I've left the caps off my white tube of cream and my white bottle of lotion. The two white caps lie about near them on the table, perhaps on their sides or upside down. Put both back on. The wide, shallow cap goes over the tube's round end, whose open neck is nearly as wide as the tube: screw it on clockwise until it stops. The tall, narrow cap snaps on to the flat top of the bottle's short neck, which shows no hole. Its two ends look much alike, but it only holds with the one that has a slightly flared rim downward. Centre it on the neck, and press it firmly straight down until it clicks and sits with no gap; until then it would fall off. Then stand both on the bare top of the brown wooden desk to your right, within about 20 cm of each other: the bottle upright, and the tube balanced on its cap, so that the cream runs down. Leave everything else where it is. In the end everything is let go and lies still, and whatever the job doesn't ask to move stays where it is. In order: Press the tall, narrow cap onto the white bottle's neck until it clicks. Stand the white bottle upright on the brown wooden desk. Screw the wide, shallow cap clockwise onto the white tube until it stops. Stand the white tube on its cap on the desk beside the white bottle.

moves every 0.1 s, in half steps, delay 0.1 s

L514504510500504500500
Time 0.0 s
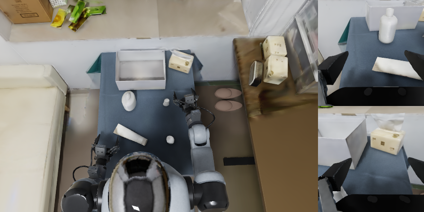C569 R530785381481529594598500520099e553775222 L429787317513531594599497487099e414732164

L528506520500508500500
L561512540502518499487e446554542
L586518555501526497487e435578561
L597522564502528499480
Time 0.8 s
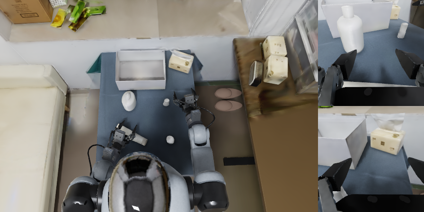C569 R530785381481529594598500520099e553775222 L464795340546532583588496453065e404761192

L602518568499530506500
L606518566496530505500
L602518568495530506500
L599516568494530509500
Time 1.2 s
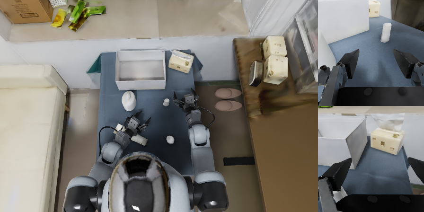C569 R530785381481529594598500520099e553775222 L483798352560536572577497437063e404773213

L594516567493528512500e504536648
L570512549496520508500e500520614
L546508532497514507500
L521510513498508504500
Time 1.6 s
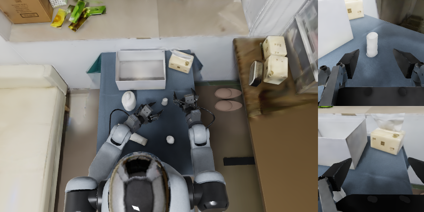C569 R530785381481529594598500520099e553775222 L498800362567542561567500426063e405779234

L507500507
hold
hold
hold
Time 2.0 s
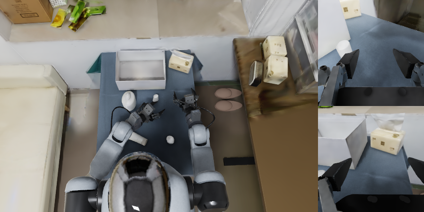C569 R530785381481529594598500520099e553775222 L499800363568542560566500425063e405780238

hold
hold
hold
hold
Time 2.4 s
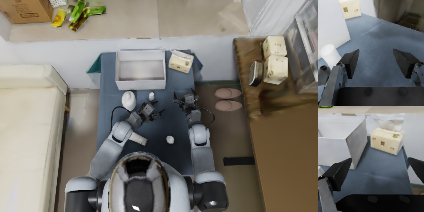C569 R530785381481529594598500520099e553775222 L499800363568542560566500425063e406780237

L499498498500494500500
L497498495499490498500
L494496492498480497500
L485494496497470499500
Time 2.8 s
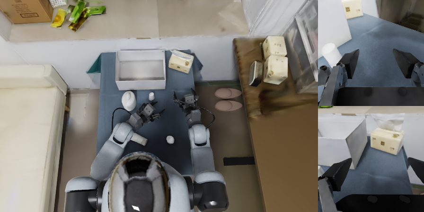C569 R530785381481529594598500520099e553775222 L497800363561543567574499433063e409780233

L483494497497466499500e531502460
L478494503497464499500e527502469
Re500500500 L487498499497480499500e509500489
Re500500500 L501496494e486498505
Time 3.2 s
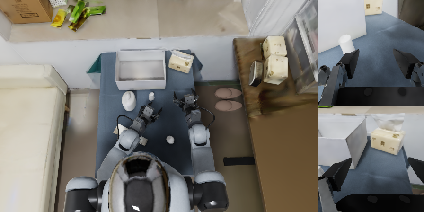C569 R530785381481529594598500520099e553775222 L494799363548544576585498448063e414781228

L480500509498482501500
Re500500500 L483498511498484501500e507502503
Re500500500 Le483498511
Re500500500 L496498501e469496519
